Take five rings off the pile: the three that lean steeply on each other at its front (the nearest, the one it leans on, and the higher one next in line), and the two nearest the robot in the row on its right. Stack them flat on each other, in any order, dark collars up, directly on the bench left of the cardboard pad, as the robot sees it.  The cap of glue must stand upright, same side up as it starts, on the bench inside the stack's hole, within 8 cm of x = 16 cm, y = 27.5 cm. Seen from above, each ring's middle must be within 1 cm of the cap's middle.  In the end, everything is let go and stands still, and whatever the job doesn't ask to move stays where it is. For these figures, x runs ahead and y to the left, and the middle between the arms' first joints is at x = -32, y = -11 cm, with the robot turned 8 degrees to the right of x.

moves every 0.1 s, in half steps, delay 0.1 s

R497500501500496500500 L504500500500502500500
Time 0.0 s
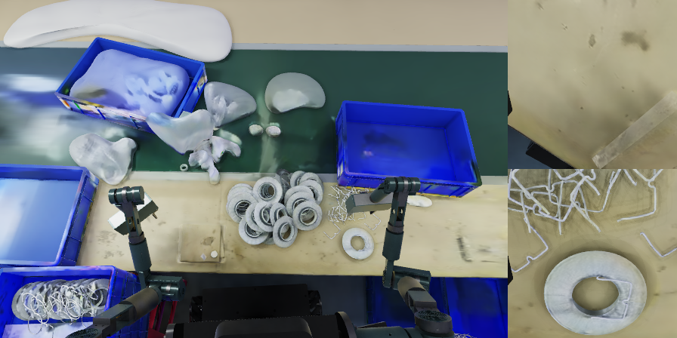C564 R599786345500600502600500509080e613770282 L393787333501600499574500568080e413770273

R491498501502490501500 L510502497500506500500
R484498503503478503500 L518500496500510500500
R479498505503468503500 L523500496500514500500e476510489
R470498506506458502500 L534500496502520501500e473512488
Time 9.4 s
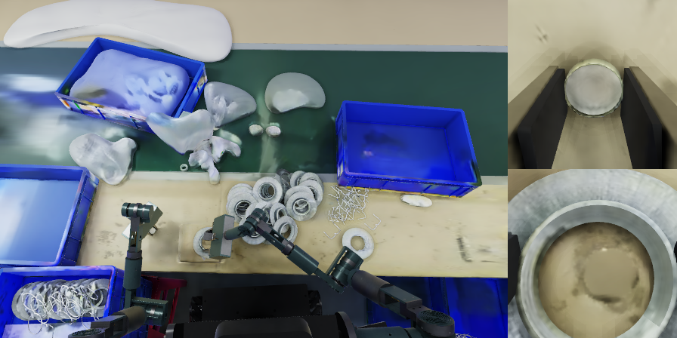C564 R449808321443582504507500600072e566764279 L392813333500600501554499584035e398778256

R503488499 L500492500500500500535
R504480500e514490526 L500486500500500500515
R512458507e522484538 L504468500500504500500
R525440514505500498500 L509452499500506500500
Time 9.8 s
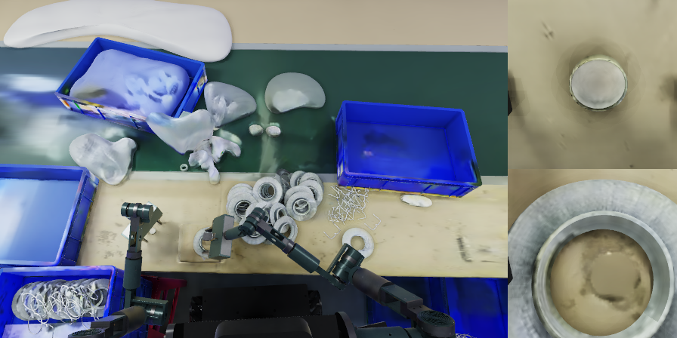C564 R450804320443582504507500600080e568763282 L392811332500600500554500584080e398778257

R555430525510498497500 L533448497500522500500
R583430535511496498500 L556452493500536500500
R606442548516496497500 L573466489503548499500
R620452551518496496500e599496537 L582480486503556499500
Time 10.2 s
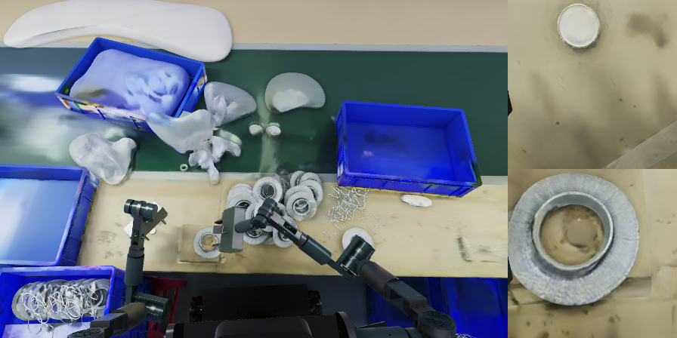C564 R463790325444582508505494600080e577762288 L400801331499600501570500572080e398777260

R628462552519496494500e608496532 L582484486500556500500
R629466550521494495500 L583486484500558500500
R633482545521494495500 L580486485500558500500
R633492539521496495500 L578486484500556500500
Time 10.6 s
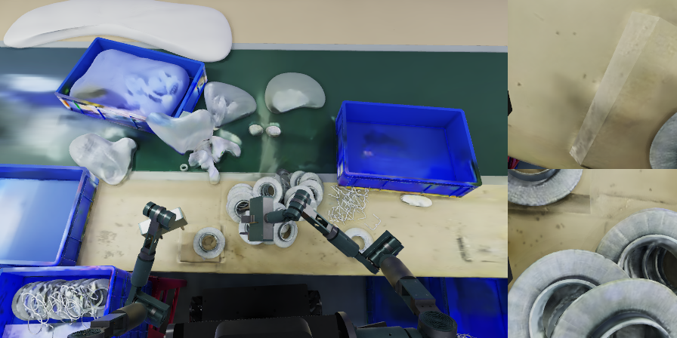C564 R489782335446582518500479598080e599761293 L418798327500600501593500536080e399777262

R637500539524496494500 L580486485500556500500
R640506535524494492500 L582486486500558500500
R639510533524494494500 L580484487500554500500
R637510532524494494500 L576486486502552501500
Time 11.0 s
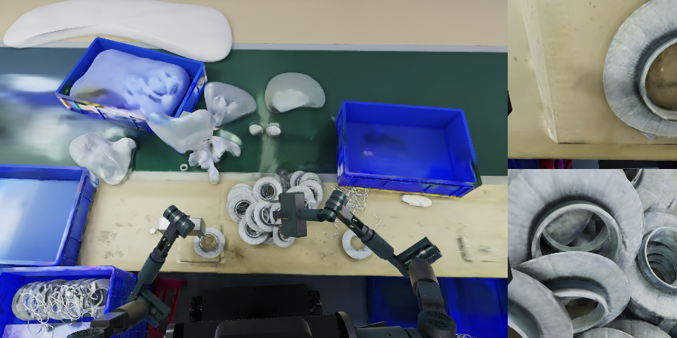C564 R518781343448580530494462592080e626759289 L436795324500600501600500493080e401775266

R624524523522494491500 L566498488502544501500
R607534517522494493500 L557510489500538500500
R579538506517496494500 L537524492500524500500
R564540500515496493500 L518534496500512500500
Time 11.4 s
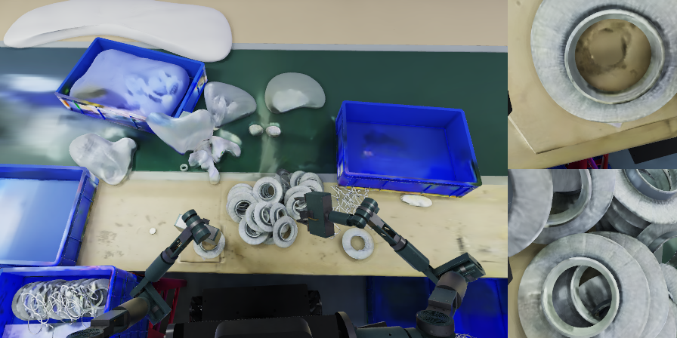C564 R541786348449576540488447584080e649753278 L449796322500600501593500463080e403774270

R537528497510496497500 L506528496e482502497
R525522496503500497500 L499518497e483500500
R510510497e513486499 L497508501
Re509488504
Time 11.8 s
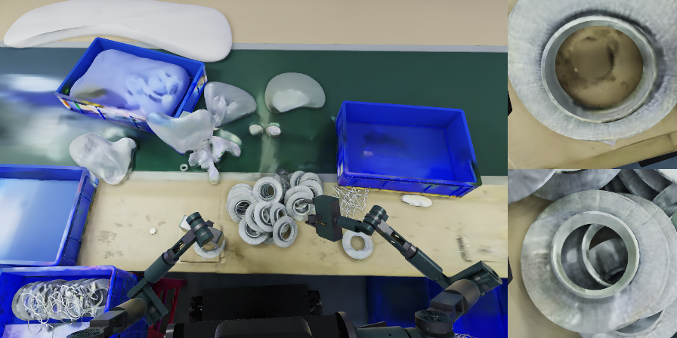C564 R548791348450575544485442580080e657751271 L451801321501600501591500460080e401774269

hold
hold
hold
R493508506 L501506498
R488516510 L502512494
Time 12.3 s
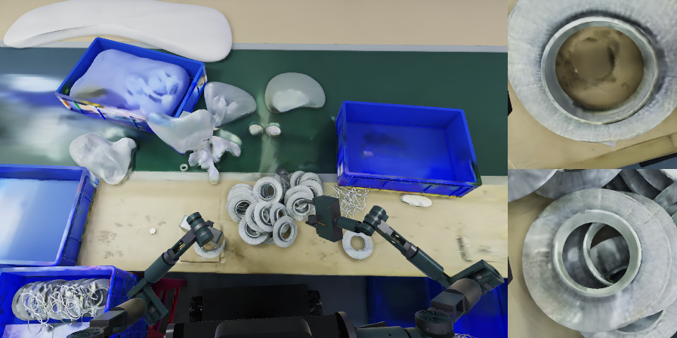C564 R548791348450575544485442580080e657750272 L451801321501600501591500460080e401774269

R480534520499500497500 L500522494
R474548531 L502530494
R481540527 L500526496
R496530522e489500511 L499520497
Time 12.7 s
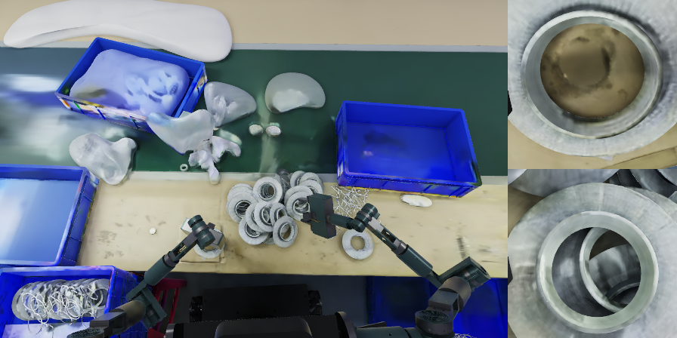C564 R544799353451575544485443581080e651754274 L452806320501600501591499460080e400775267

R501522513e498494512 L500516500
R501514509 L500510500
R500506504 L498504499
hold
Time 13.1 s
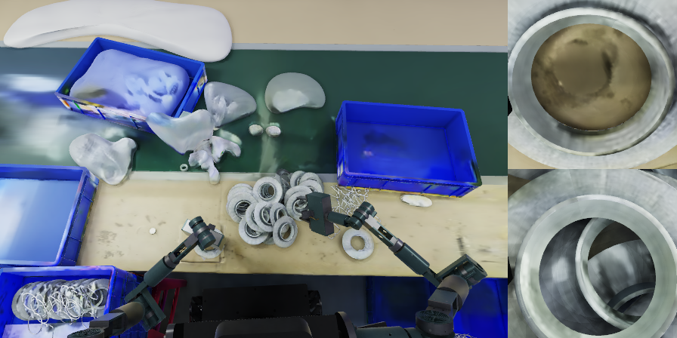C564 R544803356451575544485443581080e650754275 L452809320501600501591499460080e399776266

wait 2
R500500500498500499495 L500500500500500500495
R500500500498500499495 L500500500500500500495
R500500500500500500492 L500502500500500500492
R500500500500500500492 L500500500500500500492
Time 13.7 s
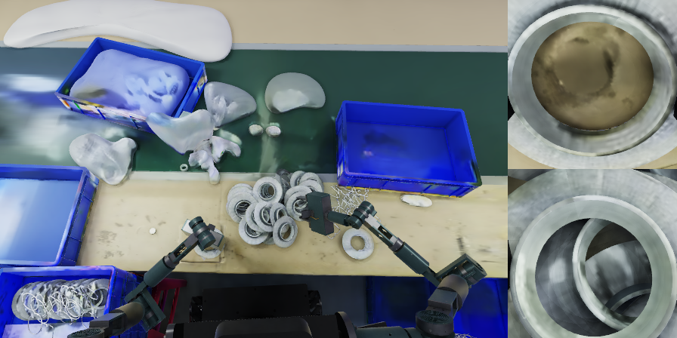C564 R544803356451576544485443581075e650754275 L452809320501600501591499460074e399776266

R500500500500500500492 L500500500500500500492
R500500500500500500492 L500500500500500500492
R500500500500500500495 L500500500500500500495
R500500500500500500495 L500500500500500500495
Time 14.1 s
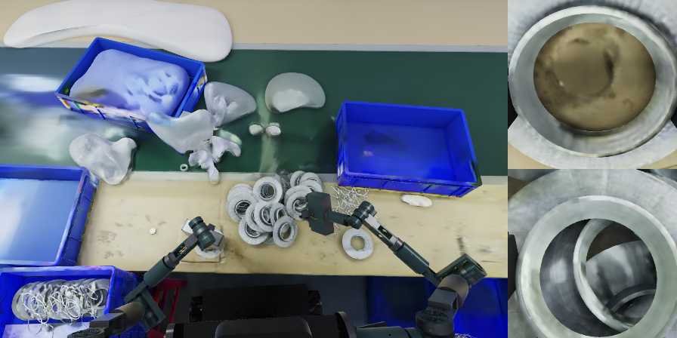C564 R544803356451576544485443581070e650754275 L452809320501600501591499460071e399776266

R503490499500502500506 L500494500500500500506
R505480498 L500486500
R513456494497500501500 L497472501500498500500
R520436492496500500500 L492460504500494500500
